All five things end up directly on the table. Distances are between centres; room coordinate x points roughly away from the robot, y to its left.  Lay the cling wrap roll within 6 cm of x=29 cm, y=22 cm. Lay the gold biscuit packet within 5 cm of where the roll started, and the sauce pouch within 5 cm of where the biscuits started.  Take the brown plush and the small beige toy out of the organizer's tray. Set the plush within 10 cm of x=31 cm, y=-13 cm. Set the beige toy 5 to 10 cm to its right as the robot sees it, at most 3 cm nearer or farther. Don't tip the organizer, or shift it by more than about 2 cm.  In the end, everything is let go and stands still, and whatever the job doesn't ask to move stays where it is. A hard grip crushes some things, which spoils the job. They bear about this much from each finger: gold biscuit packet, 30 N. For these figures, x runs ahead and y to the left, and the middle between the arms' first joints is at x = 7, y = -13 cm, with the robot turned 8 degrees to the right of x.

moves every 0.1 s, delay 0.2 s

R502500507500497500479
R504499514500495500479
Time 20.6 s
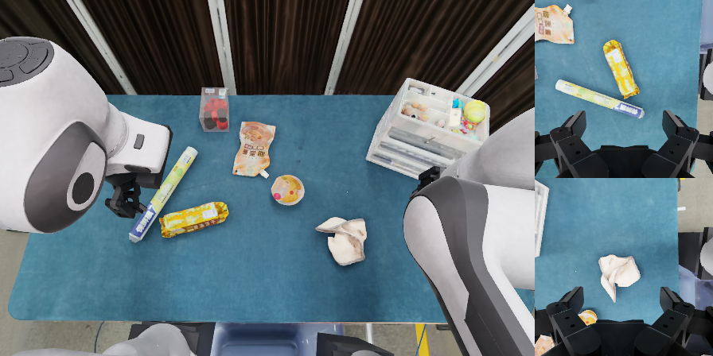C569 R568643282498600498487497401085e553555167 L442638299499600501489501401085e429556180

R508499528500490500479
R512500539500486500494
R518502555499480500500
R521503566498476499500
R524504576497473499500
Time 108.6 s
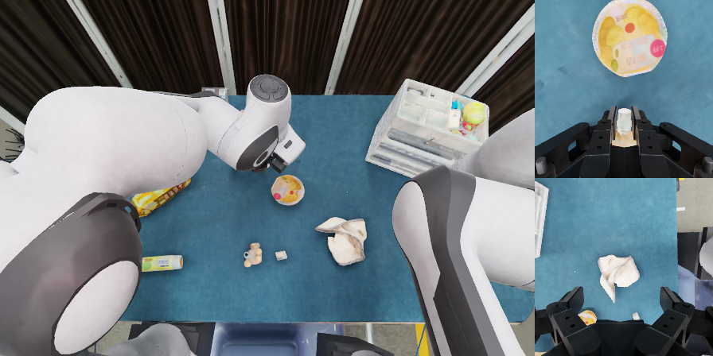C569 R568643282499600497487497401085e541556169 L497695335498600500436499423017e447560258

L449495416501465498490
L450496418502464498490
L451495422503464499490
L452494426504465499490
L459504439505472499490
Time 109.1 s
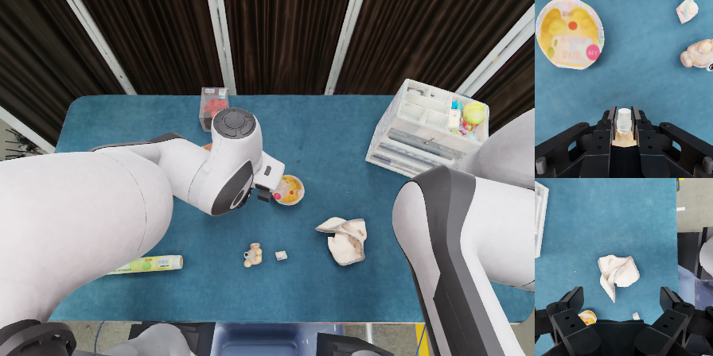C569 R568643282499600497487497401085e541556169 L485691312499600496465496406017e444551238

L466515451505480499490
L479530469505488499490
L490542483504493499490
L497544493502496498490
L500544498
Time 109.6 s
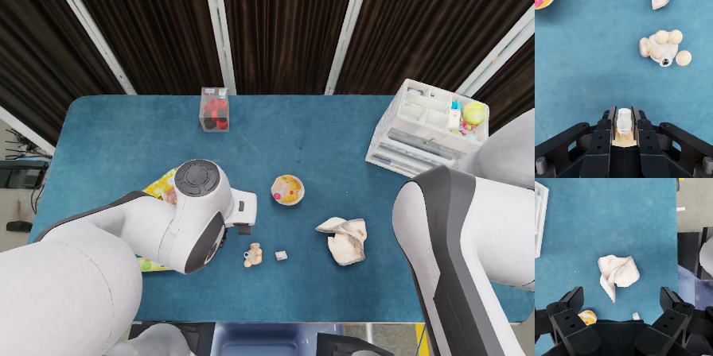C569 R568643282499600497487497401085e541556169 L470696290499600499497499400017e441548221

L500540501
L500534503
L501525505
L501518506
L501513506
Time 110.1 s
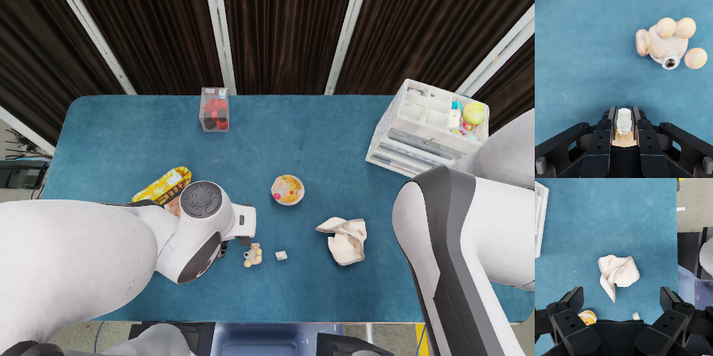C569 R568643282499600497487497401085e541556169 L470708287499600499499499400017e443550236

L501511505
L502509504
L503507503
L504506502
L504505502
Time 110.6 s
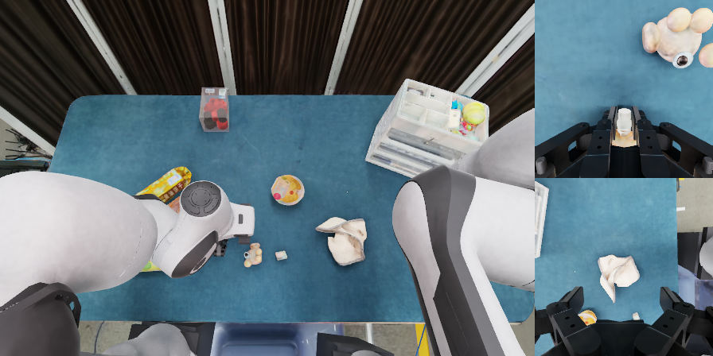C569 R568643282499600497487497401085e541556169 L469711288499600499499499400017e442552242

L504504502
L503504502
L503504501
L502504500
L501503500
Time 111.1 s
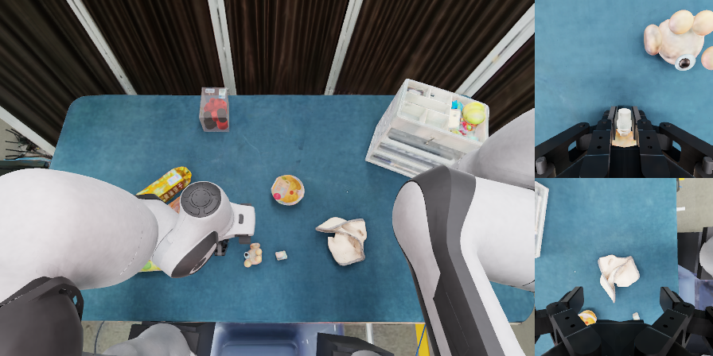C569 R568643282499600497487497401085e541556169 L470712289500600500499500400017e442552243

hold
hold
hold
hold
hold
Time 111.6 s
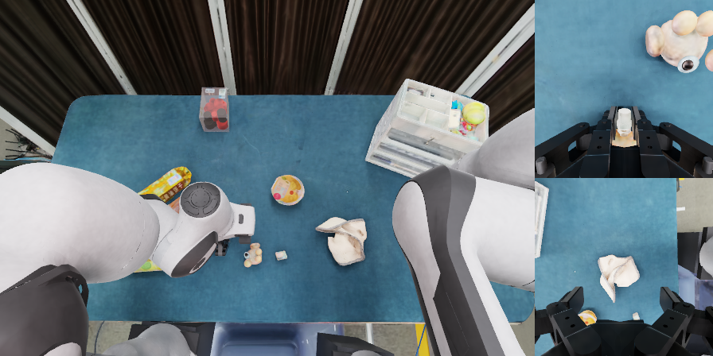C569 R568643282499600497487497401085e541556169 L470713289501600500500500400017e443553245

L500499499500500501520
L500499499500500501520
L500499500500500500520
L499499500500500500511
L498499500
L498499500
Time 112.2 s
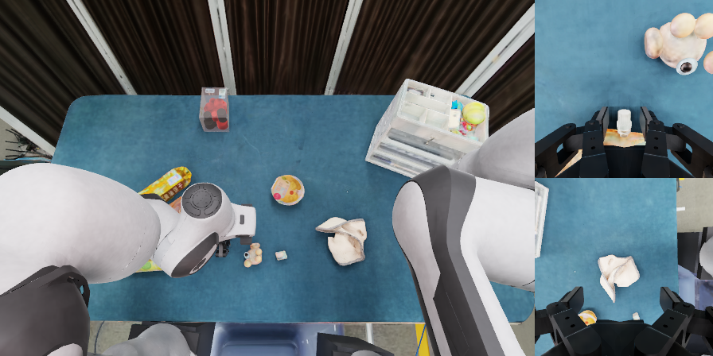C569 R568643282499600497487497401085e541556169 L470713289500600500499500400036e443553245

L498499500
L498499500
L498499500
L498499500
L498499500
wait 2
L499492500
L500484499
L499468499
L497453500
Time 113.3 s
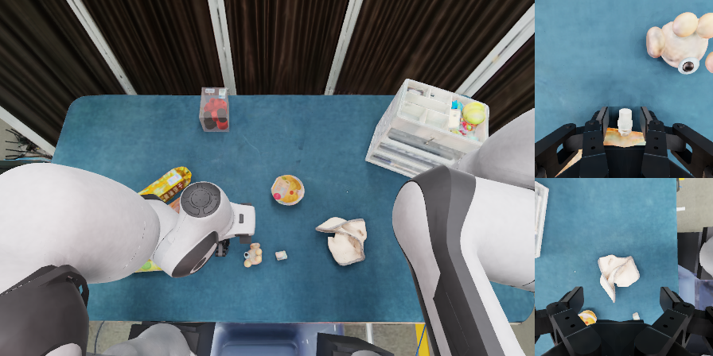C569 R568643282499600497487497401085e541556169 L471713289501600499500499400036e443552243

L493434501502502502500
L489421501503502503500
L483412503504502502540
L480409503504502501540
L473411505504503500540
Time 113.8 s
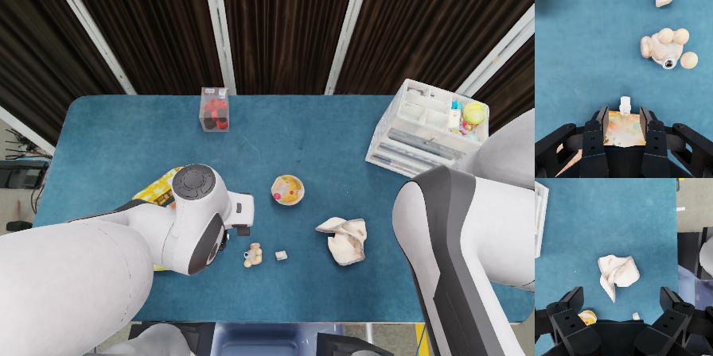C569 R568643282499600497487497401085e541556169 L470700290501600496500496400036e443548225

L469415506503504499535
L464421508503505499522
L459425510502506501509
L454429512502506503500
L453432513501505503500
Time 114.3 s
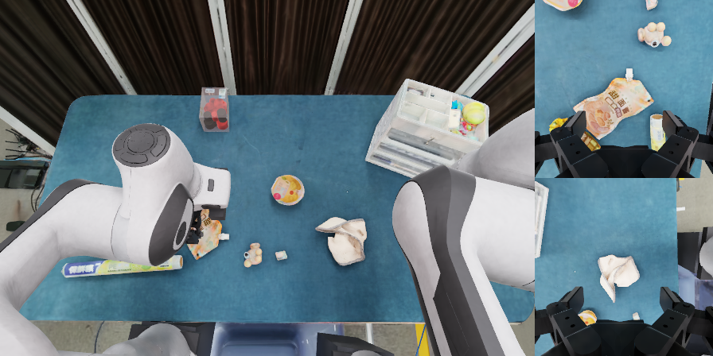C569 R568643282499600497487497401085e541556169 L460666293502600499496499400085e438552188

L458440512501504503500
L462448510501504503500
L470461507500503504500
L476471504500503504500
L483483501500502504500
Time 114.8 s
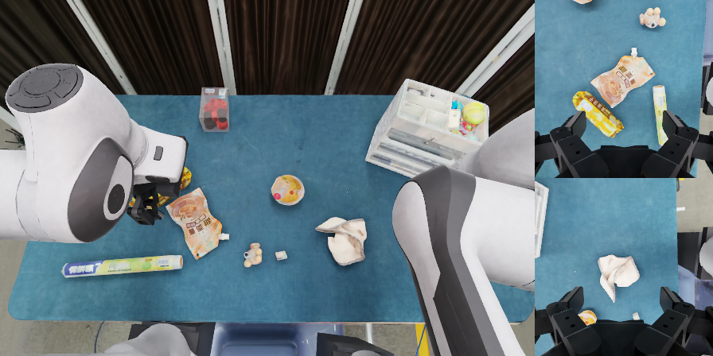C569 R568643282499600497487497401085e541556169 L447643298502600501491501400085e437556179

L487491499500502504500
L489495498499501504500
L489496498499501503500
L489496498500501503500
L489496499500501503500
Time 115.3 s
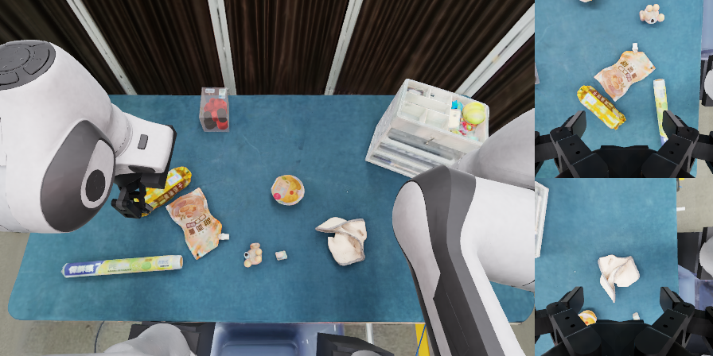C569 R568643282499600497487497401085e541556169 L445639299502600501490501401085e437556179

L492497499
L495497498
L499498498
hold
L502500499
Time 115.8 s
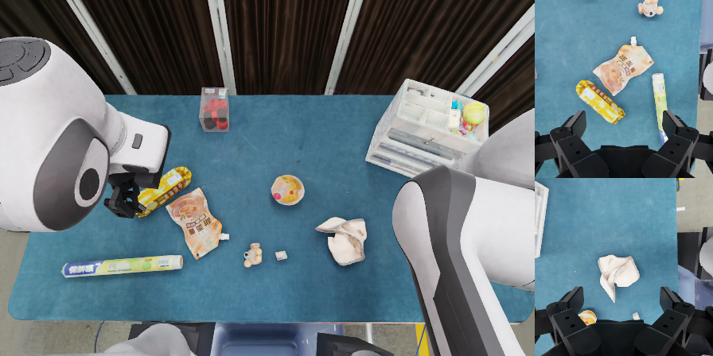C569 R568643282499600497487497401085e541556169 L442638299499600501489501401085e437556179

L502500499
L502501499
L502501499
L501501499
L501502499
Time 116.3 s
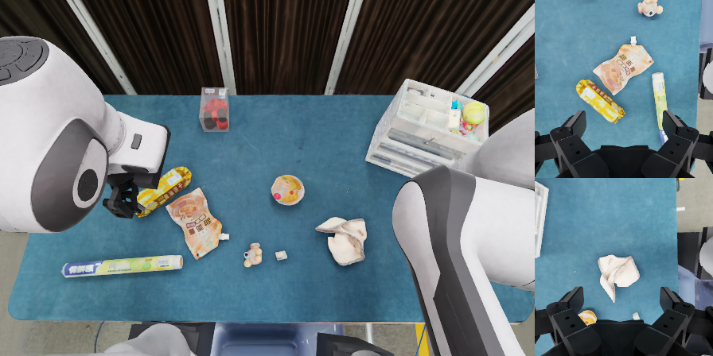C569 R568643282499600497487497401085e541556169 L442637298499600501489501401085e437556179

L500501500
hold
hold
hold
hold
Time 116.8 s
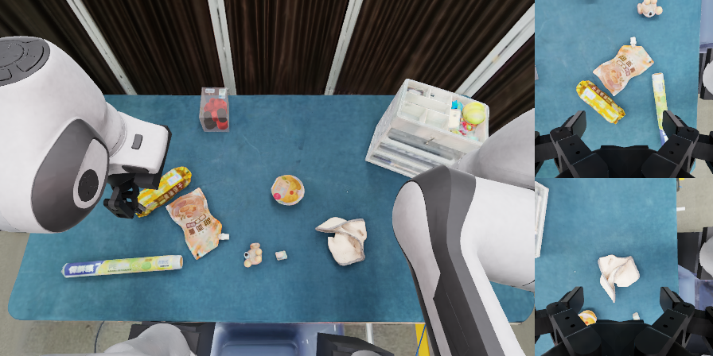C569 R568643282499600497487497401085e541556169 L442637298499600501489501401085e436556179

hold
hold
hold
hold
hold
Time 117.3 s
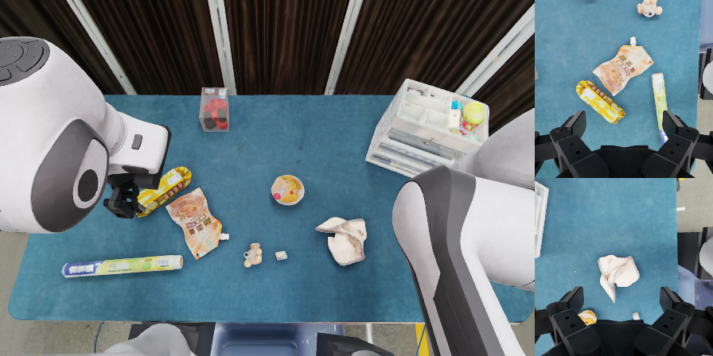C569 R568643282499600497487497401085e541556169 L442637298499600501489501401085e436556179

hold
hold
hold
hold
hold
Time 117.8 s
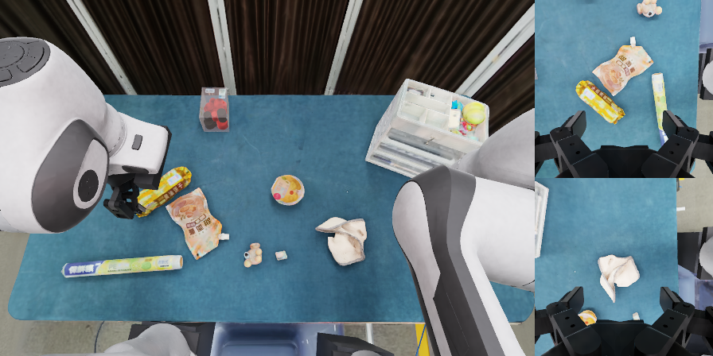C569 R568643282499600497487497401085e541556169 L442638298499600501489501401085e436556179

done
